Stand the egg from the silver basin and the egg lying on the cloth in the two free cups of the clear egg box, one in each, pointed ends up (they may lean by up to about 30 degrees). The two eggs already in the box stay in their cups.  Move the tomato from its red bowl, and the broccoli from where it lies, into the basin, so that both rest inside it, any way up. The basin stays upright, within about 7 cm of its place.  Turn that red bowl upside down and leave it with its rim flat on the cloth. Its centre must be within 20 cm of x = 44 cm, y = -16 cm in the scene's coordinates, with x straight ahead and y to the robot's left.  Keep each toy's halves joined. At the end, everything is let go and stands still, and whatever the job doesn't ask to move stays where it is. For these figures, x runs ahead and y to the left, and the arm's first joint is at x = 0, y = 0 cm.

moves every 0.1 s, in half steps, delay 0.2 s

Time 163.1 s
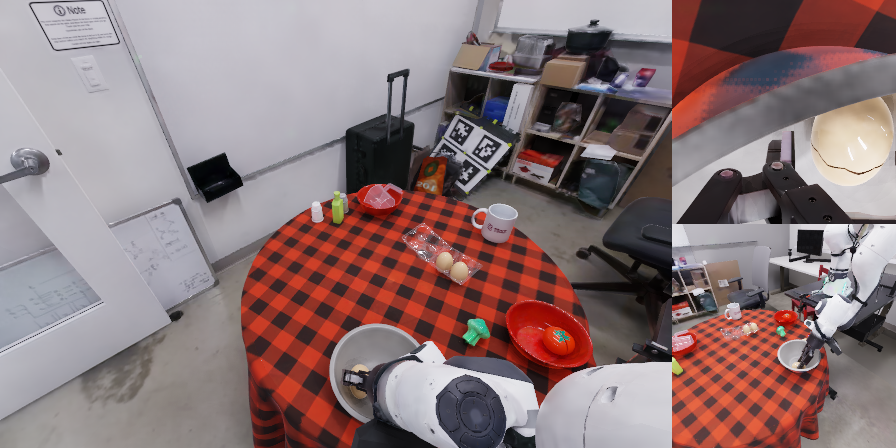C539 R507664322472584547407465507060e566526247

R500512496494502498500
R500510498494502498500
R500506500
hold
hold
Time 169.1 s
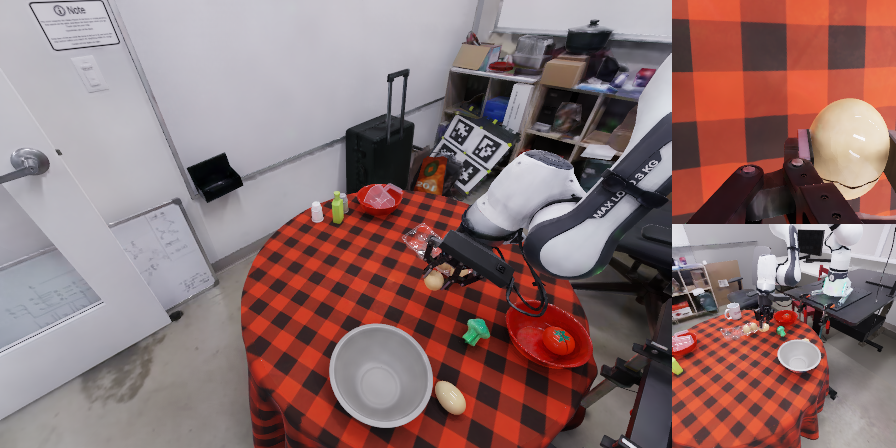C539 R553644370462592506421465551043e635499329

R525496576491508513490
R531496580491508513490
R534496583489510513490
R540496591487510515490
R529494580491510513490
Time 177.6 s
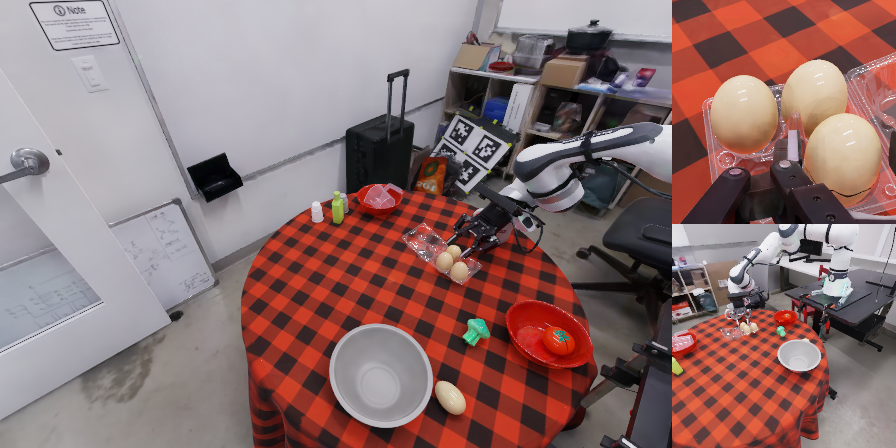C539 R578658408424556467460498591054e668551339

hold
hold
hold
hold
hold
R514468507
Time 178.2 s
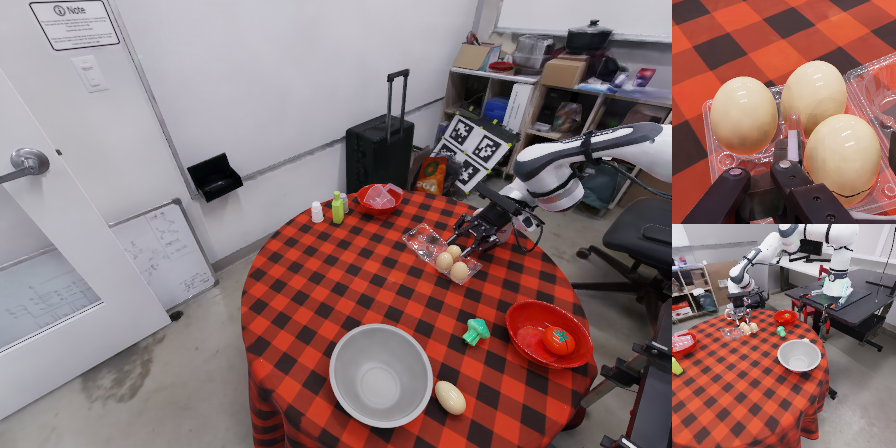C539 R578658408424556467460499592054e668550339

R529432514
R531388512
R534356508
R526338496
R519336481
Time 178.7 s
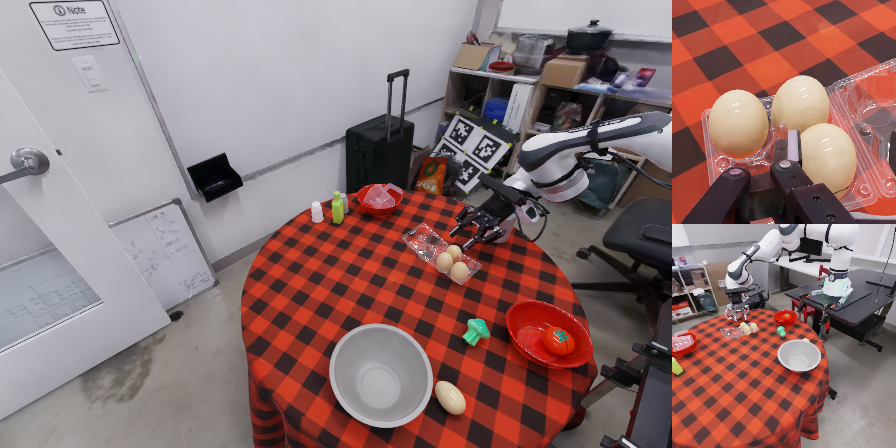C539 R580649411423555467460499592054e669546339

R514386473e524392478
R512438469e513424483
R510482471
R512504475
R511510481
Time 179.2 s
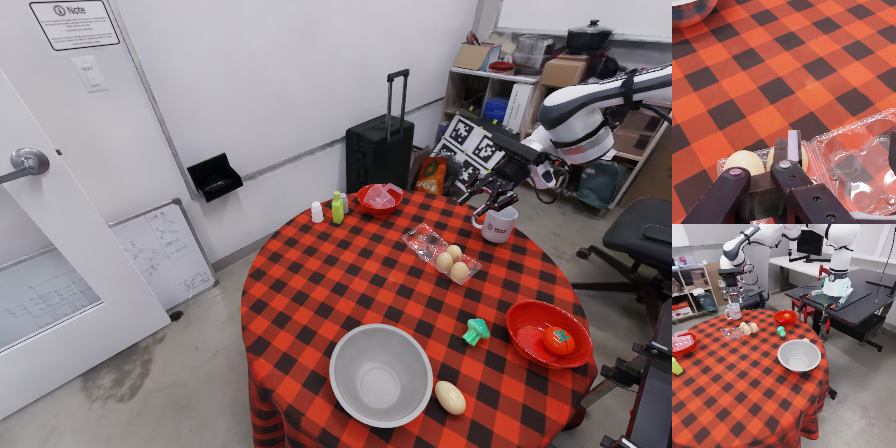C539 R582625413423555467460498591054e673531337

R511506489
R508500497
R504496502
R500496504
R498498504
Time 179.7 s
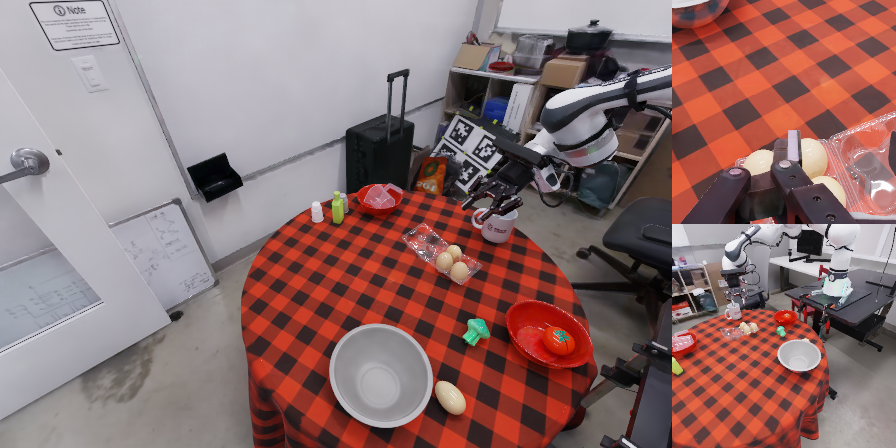C539 R583627409424555466460501592054e674529336

R498500504
R498502504
R498504502
R498504502
R496502502
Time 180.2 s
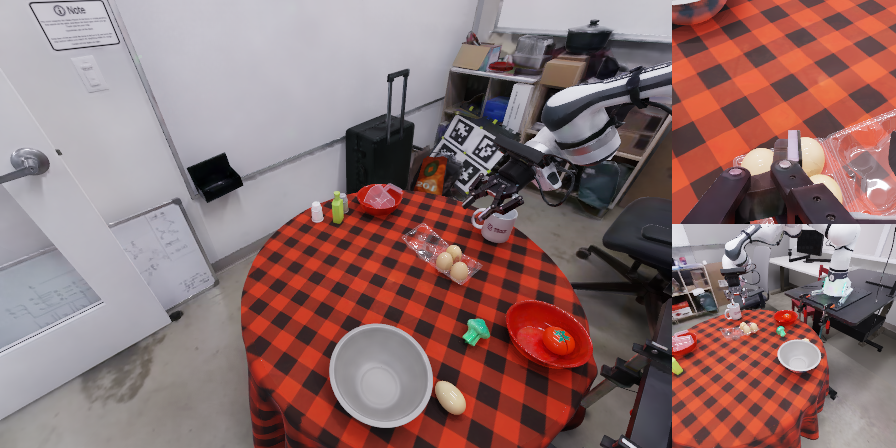C539 R584626410424556467460499591054e674528336

R496502504
R496502504
R488504497e494502504
R467510480492500495500e480496507
R435522453483500489500e457488513
R401534419471502478500e431474517
R377544385462504467500e403458517
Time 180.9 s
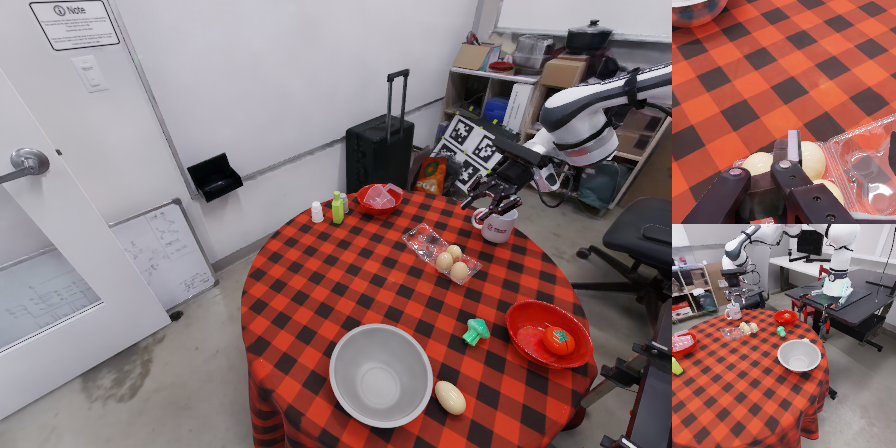C539 R582626409424556467459500591054e674528336

R366552355455506455500e379440514
R369556329452510443500e359424504
R386556312452514433500e346412490
R409554299455520425500e339404473
R436550297459528419500e339396453
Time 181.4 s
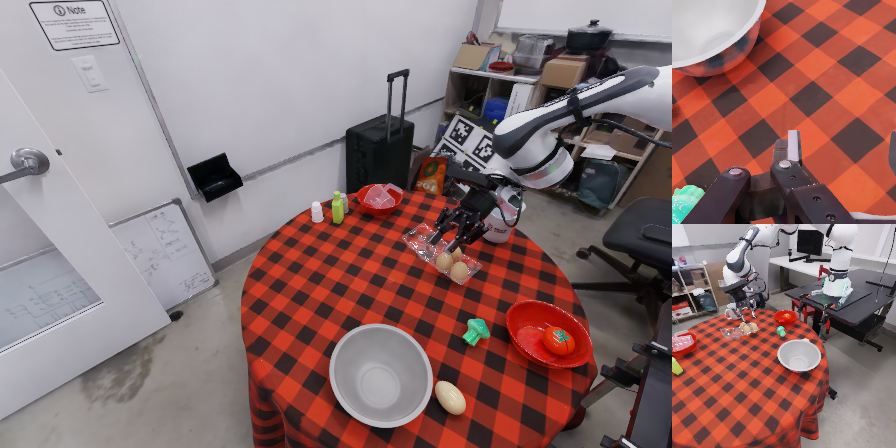C539 R556637385434558453465531588054e654523339

R463542301464534415500e340394435
R489532313472540414500e349392416
R510518328480546414500e360392400
R524506347487552419500e377394387
R537492364493554425500e396400379
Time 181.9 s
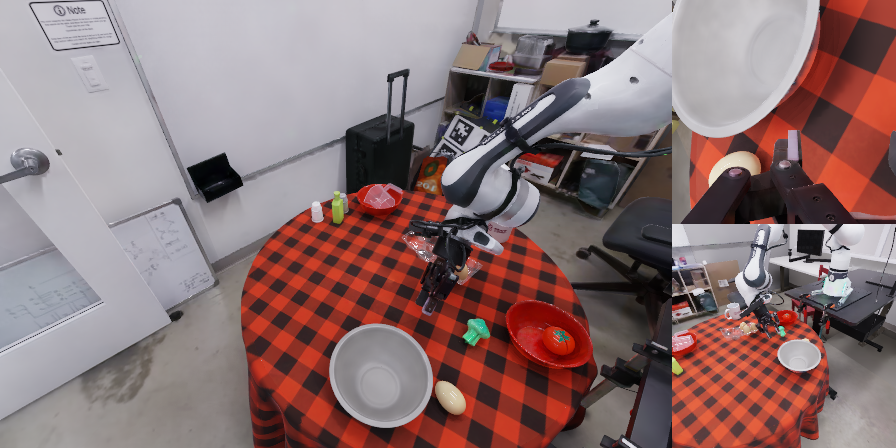C539 R543649352454571447499560580054e627510333

R544482381498556434500e416406374
R547476395502556442500e436414377
R546470409505552450500e454424385
R541470421505548458500e469436398
R537470432504542468500e482446413
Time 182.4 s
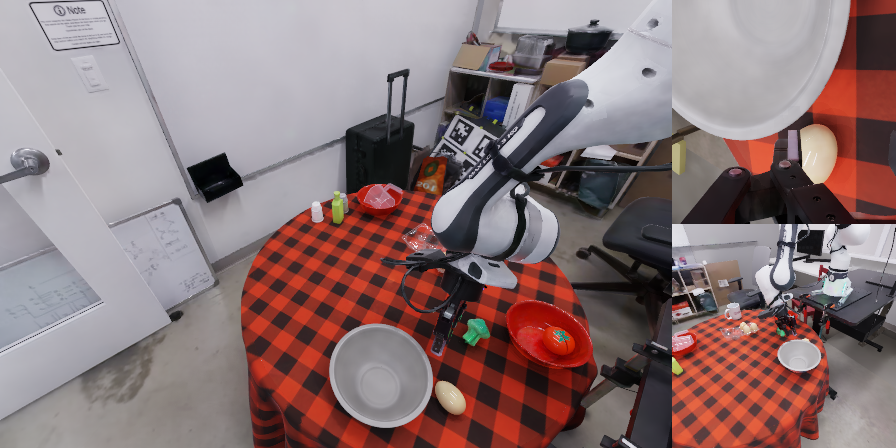C539 R548650329473587458556549567054e605493312

R528474444504532476500e491458433
R521482455501522484500e497472454
R510488467499512490500e500484474
R504494472496506496500
R498498478
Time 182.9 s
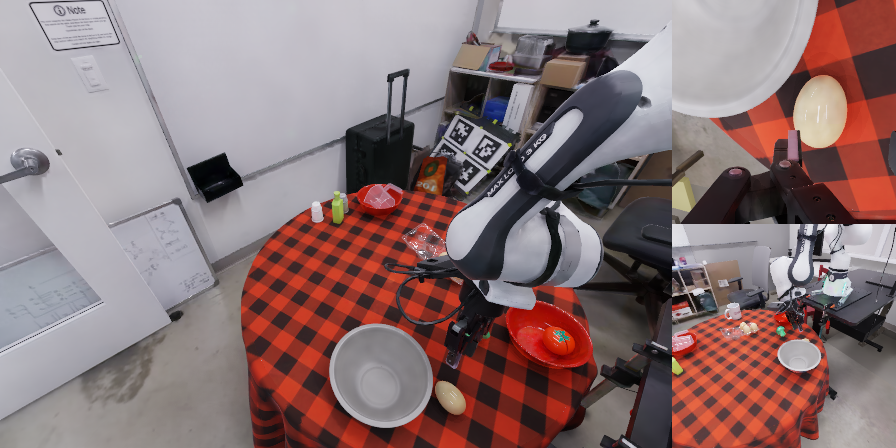C539 R553646322480593468577535554054e601485298

R496500478
R494502478
R494502478
R492500477
R491500481
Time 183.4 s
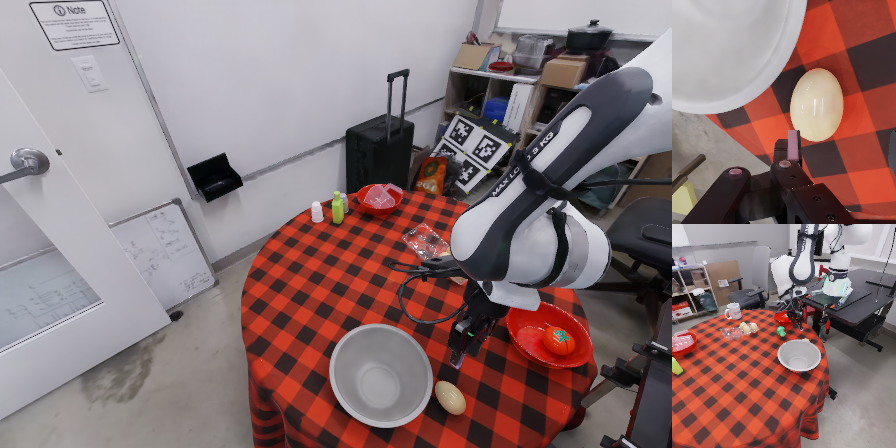C539 R555646321480593469579534551054e601484297

R495500486
R498500494
hold
hold
hold
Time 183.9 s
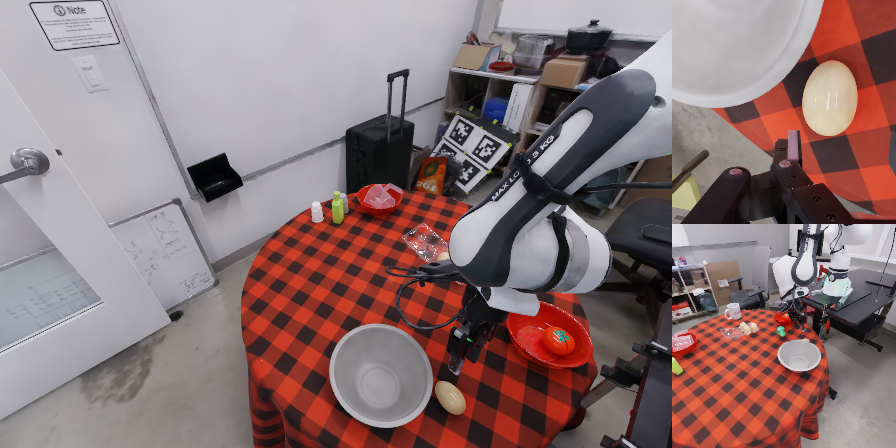C539 R554646319481593468579534551054e601484297

R494528494498500500509
R489554487498502500509
R485572485500504500507
R481582487
R478582495
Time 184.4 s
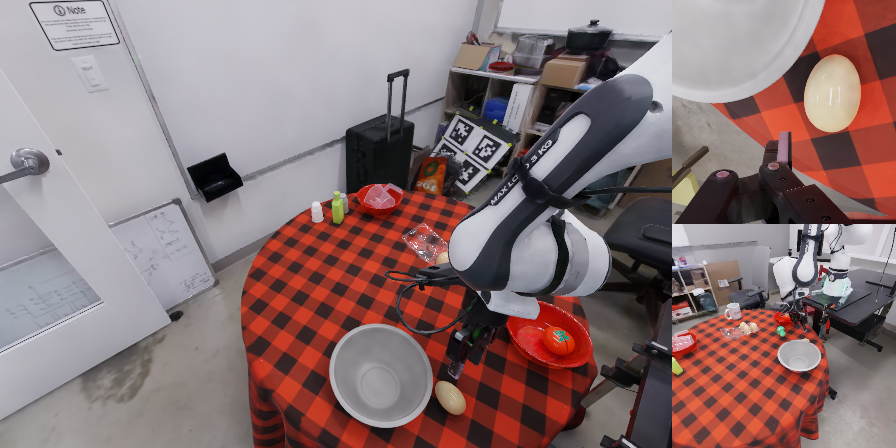C539 R554647316481592466579534550063e600485297

R480574501
R480564505
R481554509
R483548509
R485542509
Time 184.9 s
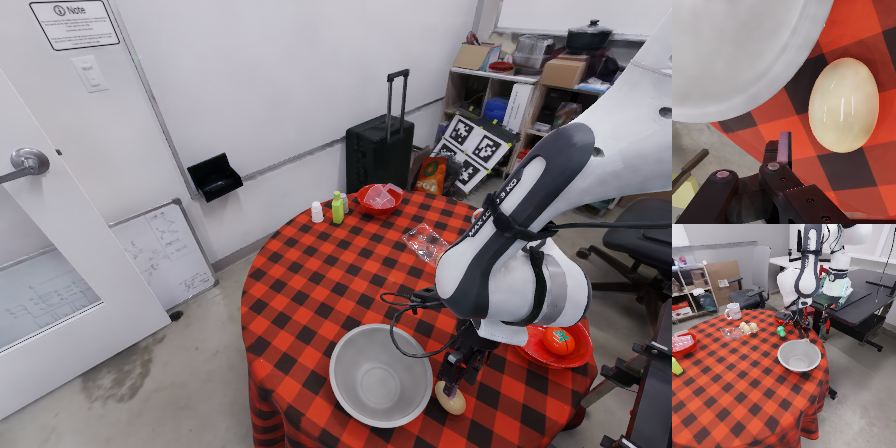C539 R552657312482592466580534549063e595492301

R487540509
R489540507
R489540507
R491534509
R491528511
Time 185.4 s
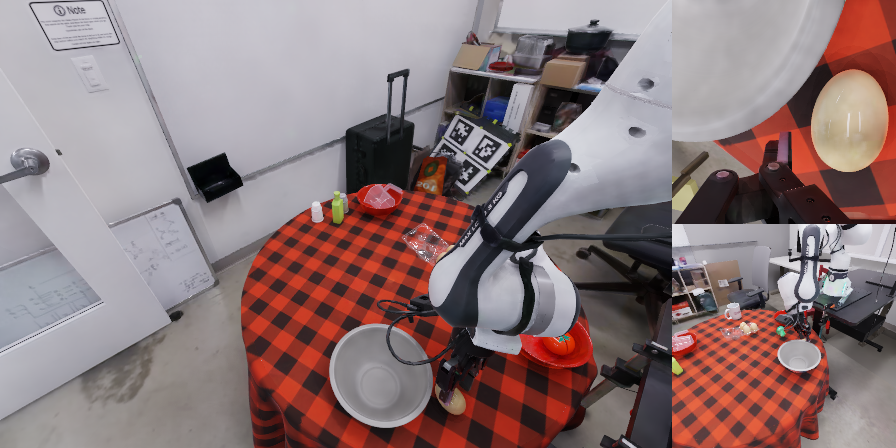C539 R551661312482592466580534549063e593496303

R493524512
R493520512
R493520512
R495520512
R495518510
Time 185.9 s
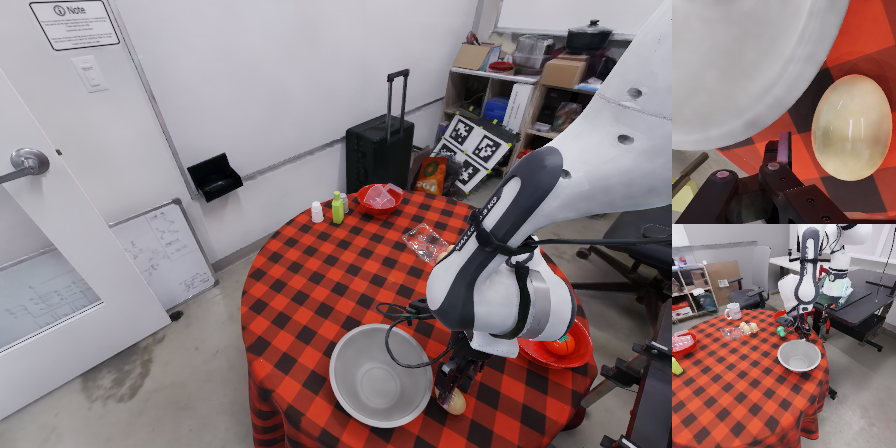C539 R550663311482592466580534549063e592497304

R498514506
R498508504
hold
hold
R500496500
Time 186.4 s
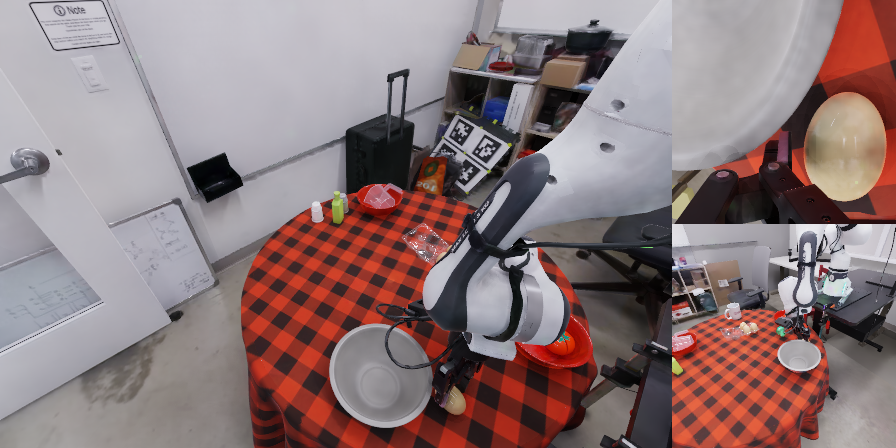C539 R550666313480593468580534550063e591500306

R502496498
R502496498
R502496498
R502496498
R502496498
R502496498
R502496498
R502496498500502500460
R502496498500502500460
R502496498500500500460
R502496498500500500460
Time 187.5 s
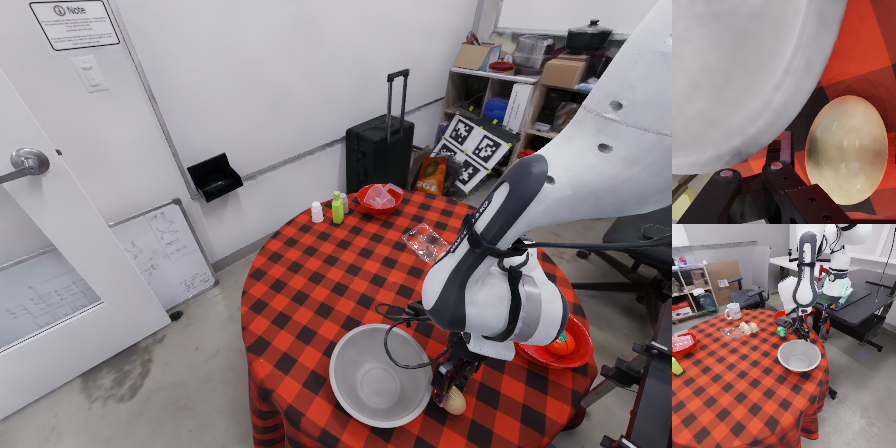C539 R549666313480593468580534549060e591500306

R502496500500500500460
R502496500500500500460
R502496500500500500460
hold
hold
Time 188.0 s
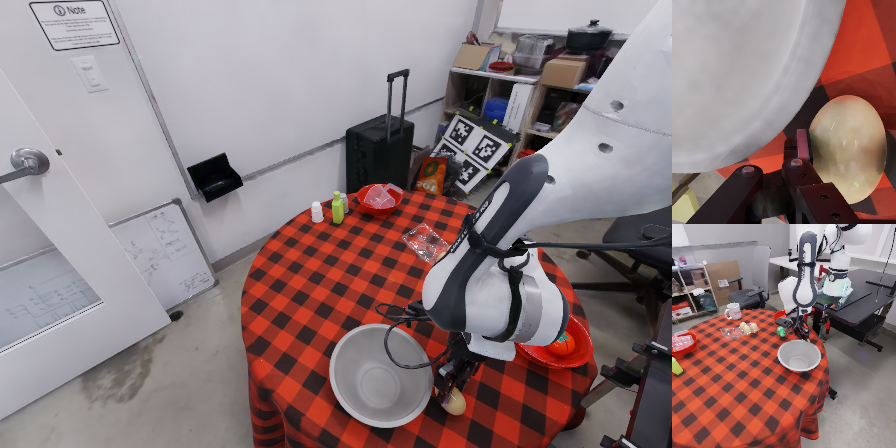C539 R549666313480593468580534549044e591500306

hold
hold
R500462500506494504490
R500422500511488511490
R502380504517482517490
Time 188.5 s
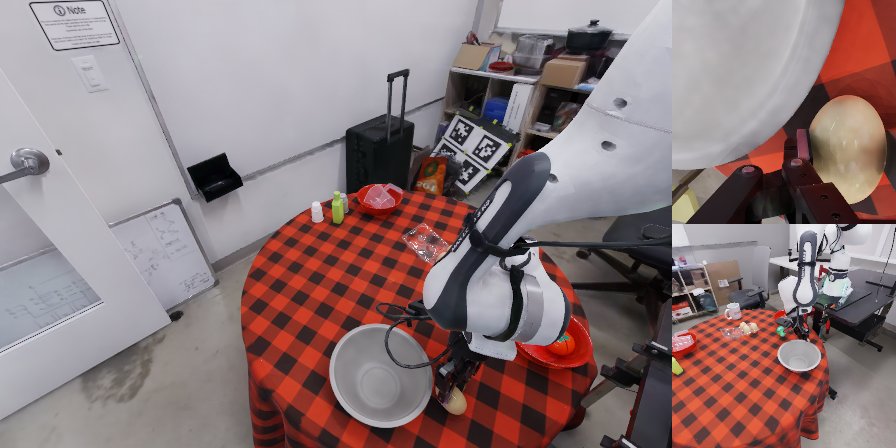C539 R549665313480593468580534549044e592498305

R504348506523478522490
R520366527524476524490
R535394546524474524490
R541430551521478519490
R546468563519480517490
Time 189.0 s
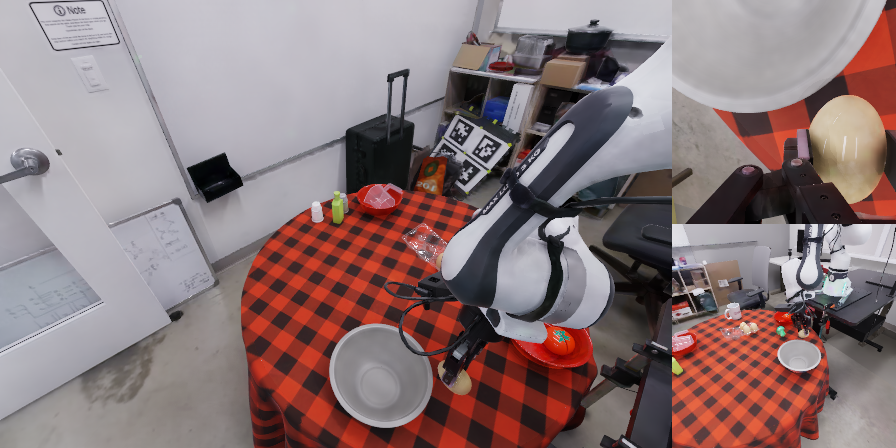C539 R549646316473593477569536563044e601485299

R543490571519480517490
R539504577519480517490
R524508558513484515490
R520510561513484515490
R515512567513482517490
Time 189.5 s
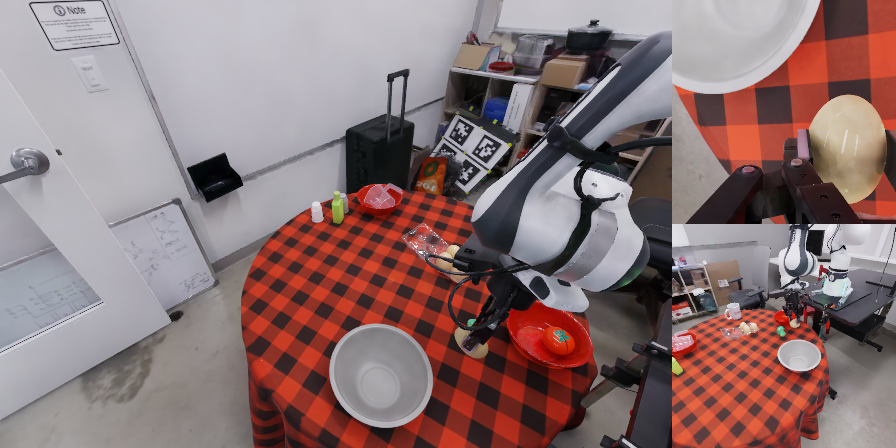C539 R558640327466593485557533575044e611479299

R517514577515480519490
R506514565509486517490
R509518571509486519490
R511520577511484521490
R518522587514482523490
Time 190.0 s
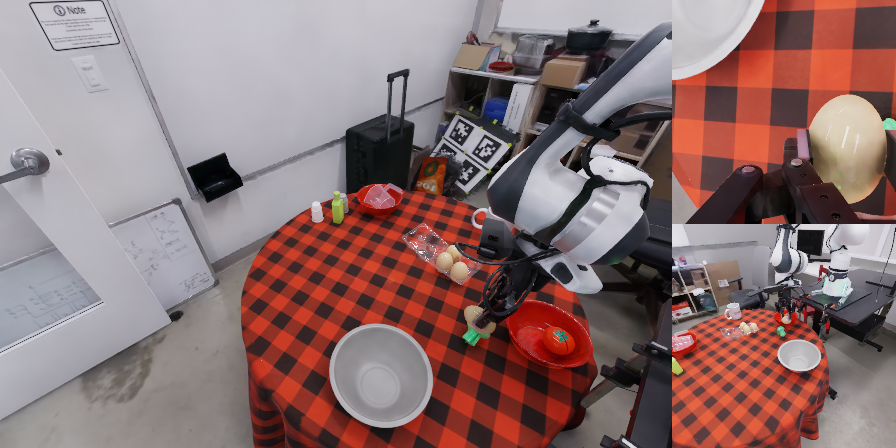C539 R566639339460591491546529584044e617480304

R511522573511486519490
R515522575511486519490
R515524579513484519490
R518522587515482521490
R513522573511486517490
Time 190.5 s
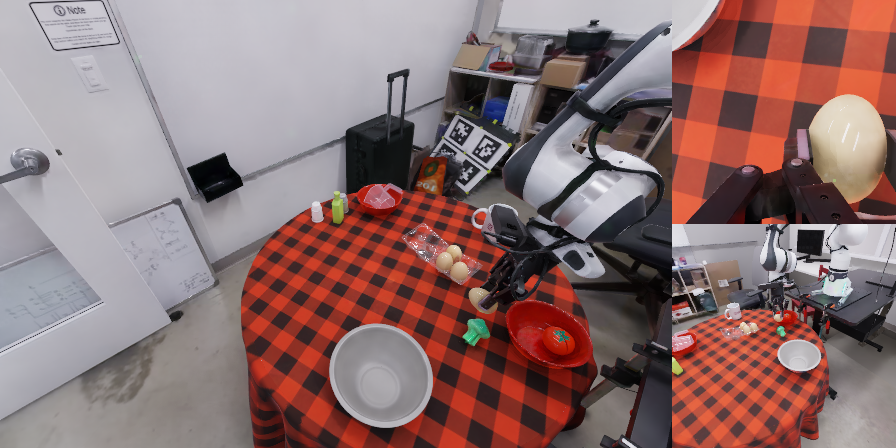C539 R573640352452587495534524591044e622482310

R517524577511486519490
R519524581513484519490
R524526590515480521490
R519526573511484517490
R525528576511482517490
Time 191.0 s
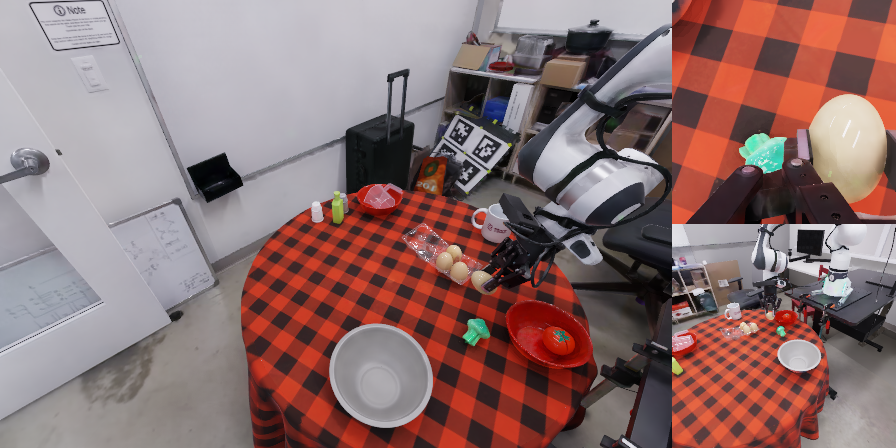C539 R578641364444583499524518595044e626485315

R527528578511480517490
R528528582513478517490
R523528570511482515490
R522528564509484513490
R516528553507486513490
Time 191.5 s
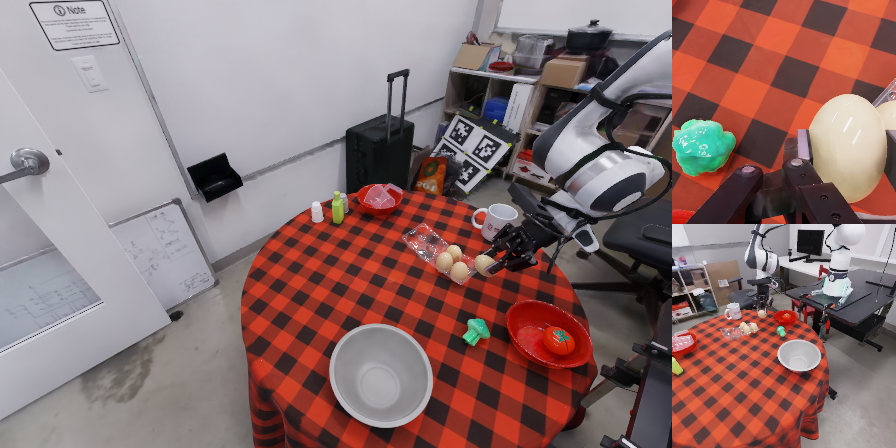C539 R585641379436577501512509599044e632490321

R513526549505486510490
R511526543505486510490
R510526537503488508490
R508526531501490508490
R508526527500490506490
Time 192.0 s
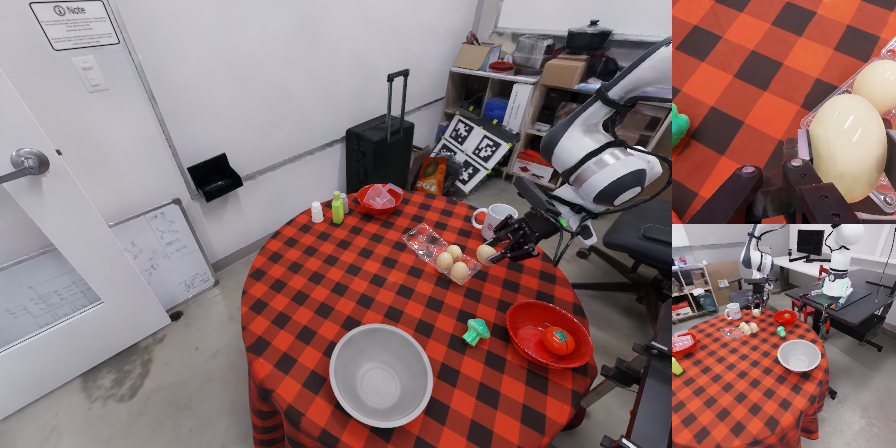C539 R589642387432573502506503600044e636494325

R506524522500490506490
R506524522500490506490
R507524520500492506490
R505524516500492504490
R503524510498494502490
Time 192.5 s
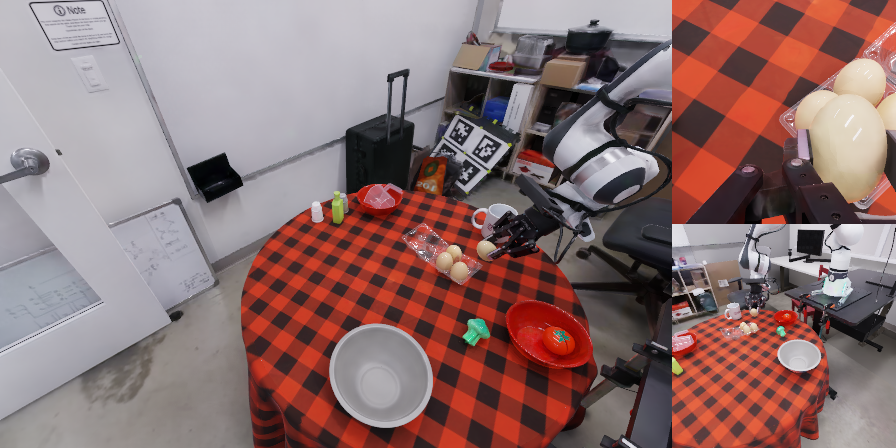C539 R591642392429570502502500600044e638497328

R502522506496494502490
R500520502496494502490
R500520502496494502490
R500520502496496502490
R500520502
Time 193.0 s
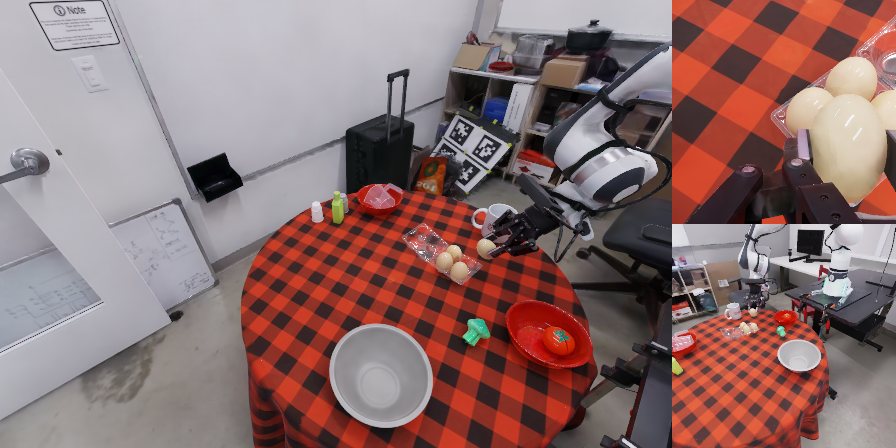C539 R592643393428570502501498600044e639498329

R500516502
R498510502
hold
R496496500
R498494498
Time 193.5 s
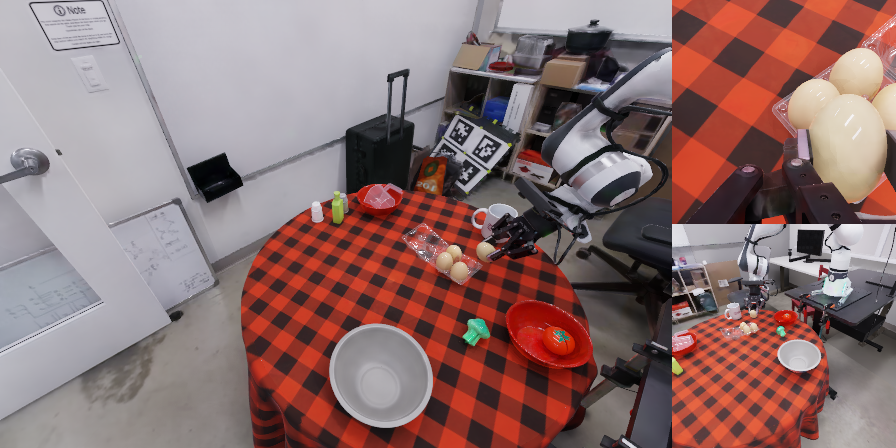C539 R592646393428569500499500600044e639500330

R498494498
R500496498
R502494498
R502494498
R502494498
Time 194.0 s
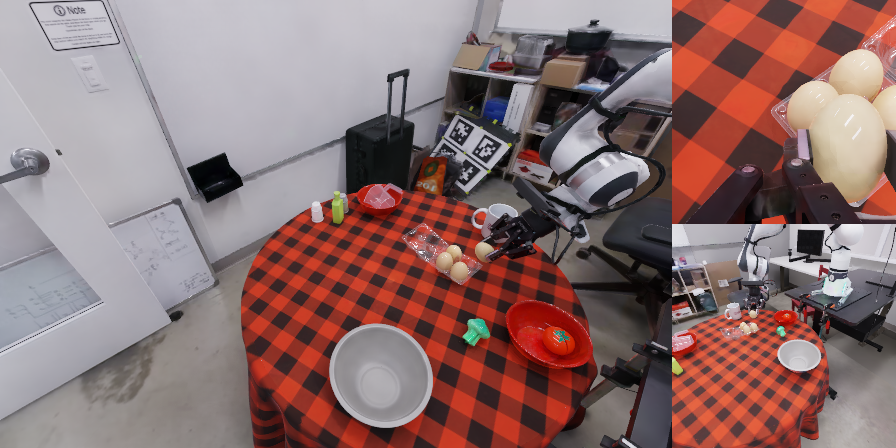C539 R591646394428569499499500600044e638501331

R502494498
R500494498
R500496496
R500498496
R500500494
R500500494
R500500494
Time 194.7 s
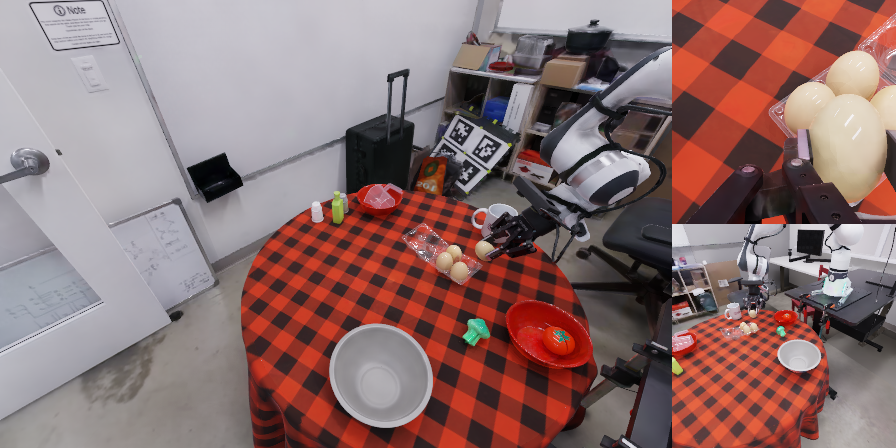C539 R591645394428569500500500600044e638500330

hold
hold
hold
hold
hold
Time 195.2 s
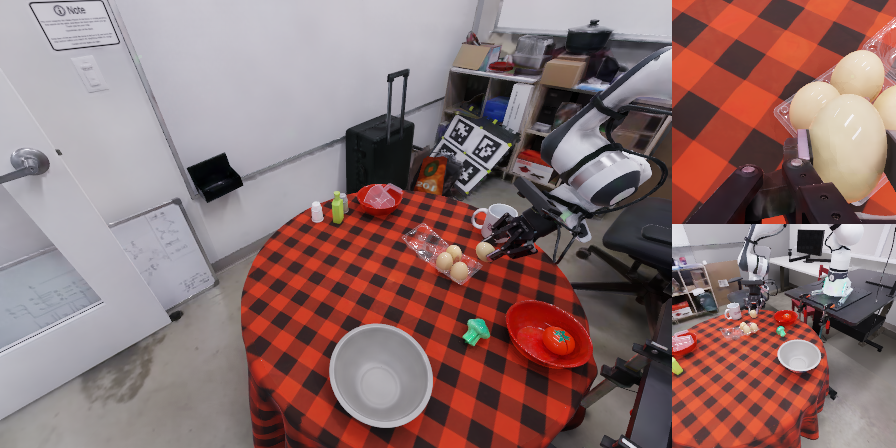C539 R592645393428569499500500600044e638500330

R498504506501500512490
R495506512500500524490
R493508518501500538490
R496516528503500548490
R495522538504502554490
R493526546504504556490
R483540545504504552490
R475552544505506546490
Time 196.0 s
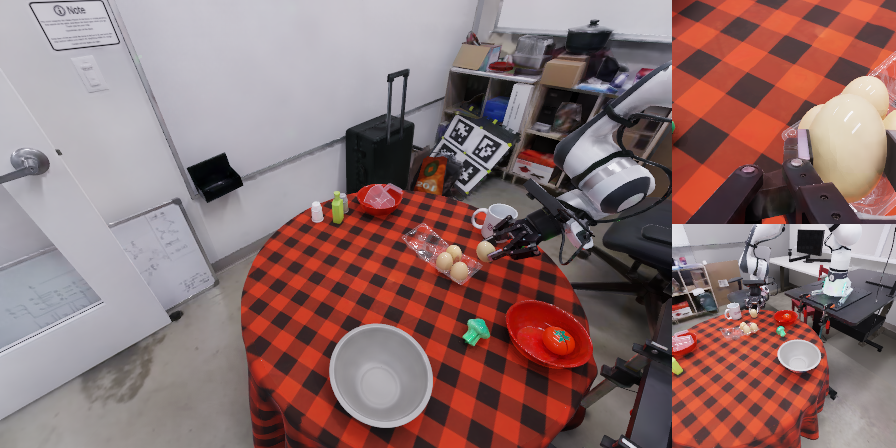C539 R591644392415553496497503600044e645506334

R471562540506504532490
R471562536506504522490
R476554532507504515490
R482538531507506511490
R488532527507506511490
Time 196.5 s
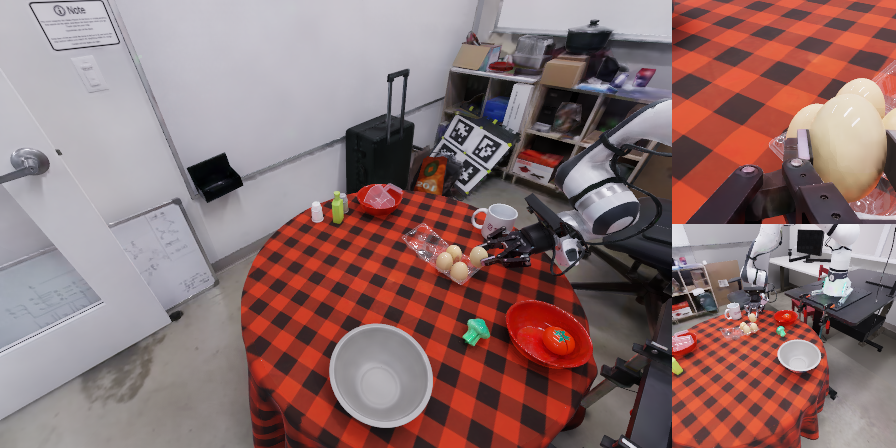C539 R588652395407536496497503600044e651521340

R492528526507506509490
R492530524505504508490
R493532522505504508490
R493532520506504506490
R493532518506504506490
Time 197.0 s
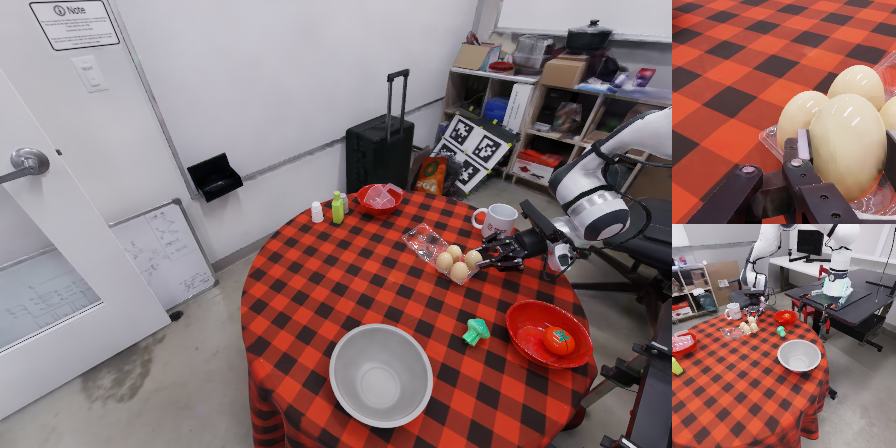C539 R587656396406535497497503600044e651527341

R495528516506504506490
R495526514506504506490
R495524514506504506490
R497520514506504506490
R497516514506504506490
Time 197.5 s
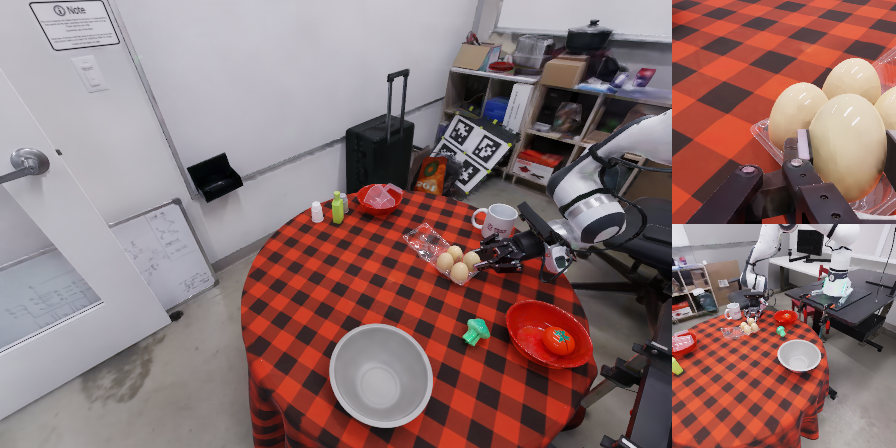C539 R586658397406534497497502600044e651529341

R497516514506504506490
R497512514504504506490
R497508510504504504490
R499502508
R502498504
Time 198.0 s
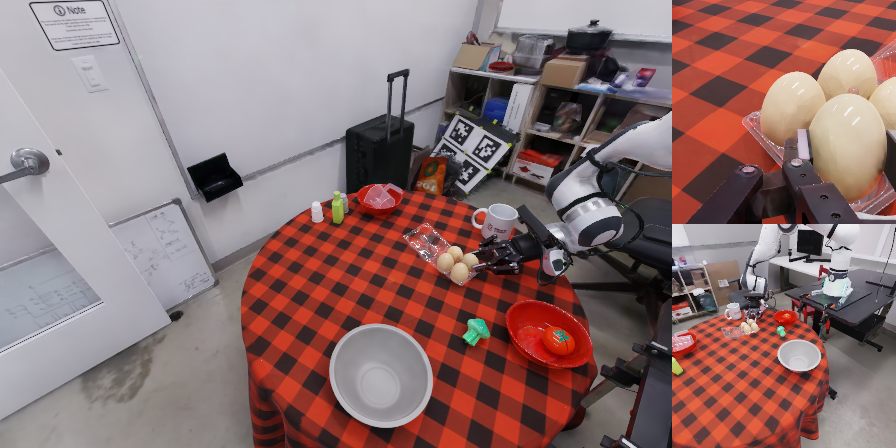C539 R586660397406534498498501600044e651531342

R502494502
R502494500
R500496498
R500496496
R500496496
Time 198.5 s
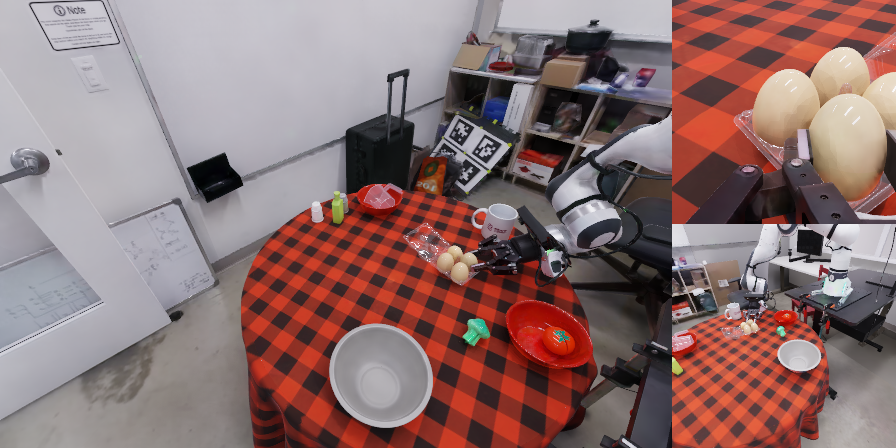C539 R586660399405532500500500600044e652533342

R500498496
R500498496
R500498496
R500498496
R500498496498500500514
R500498496498500500510
R500498496498500500510
R500498496
R500496498
hold
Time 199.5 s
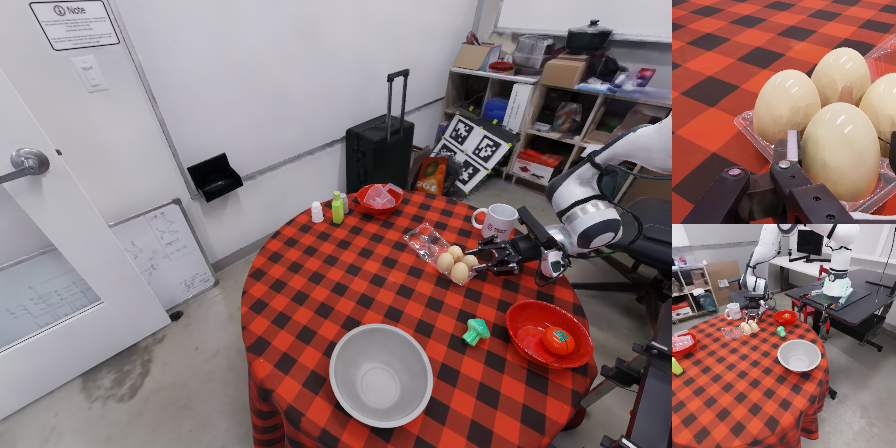C539 R586660399405532500500500600054e652533342

hold
hold
hold
hold
hold
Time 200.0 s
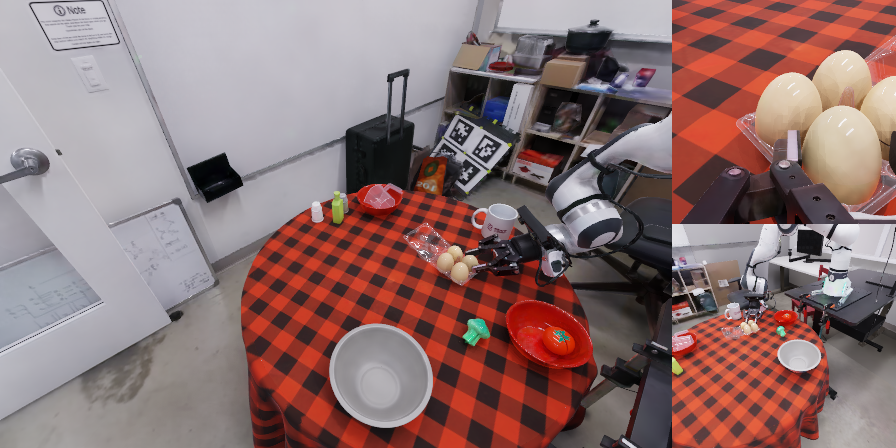C539 R586660398405532500499500600054e652533342

R520468499502494498500
R538434501504490498500
R542404497510474497500
R541384491517462493500
R532404478519454491500
R522432465521450489500
R515470453521448489500
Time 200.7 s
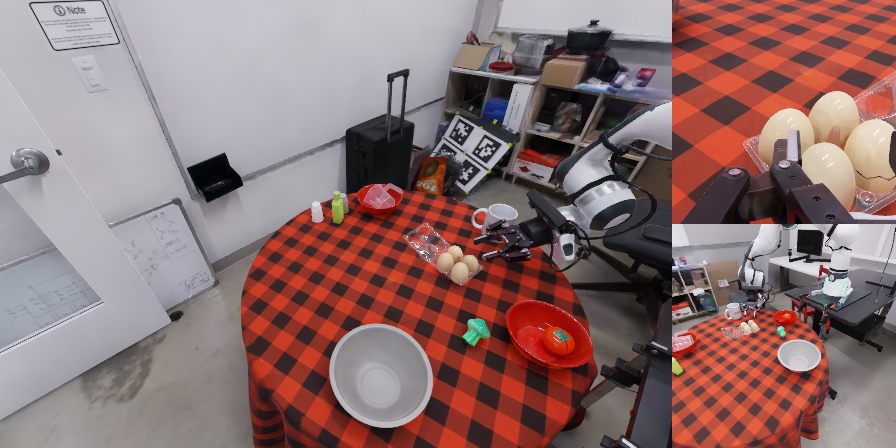C539 R590646399406532491488494599054e653525340

R512498447523446490500
R512512449527446490500
R513516455529444492500
R515514459529444492500
R517510463529444492500
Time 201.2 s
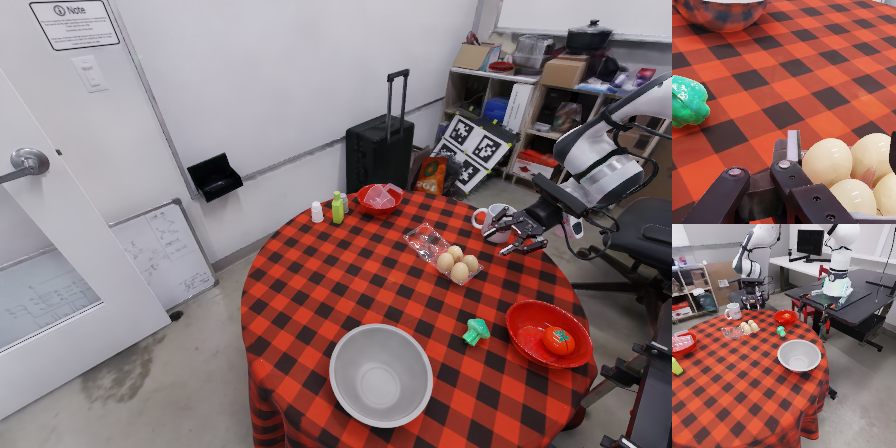C539 R593638392413538470462485591054e651517338

R518508465529444492504
R520508465529444492500
R521508463528442494505
R521508463528442494500
R521506463528442494500
